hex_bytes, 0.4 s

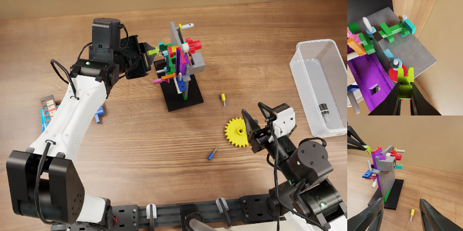R 193 650 272, -42 14 90, 90 0 43, 44. L -63 659 449, 53 60 60, -23 -58 78, 11. Camera 891, -1 93 37, 100 1 0

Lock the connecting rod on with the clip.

80080080080080080089C7ED80483C7F27DA7FDFFF
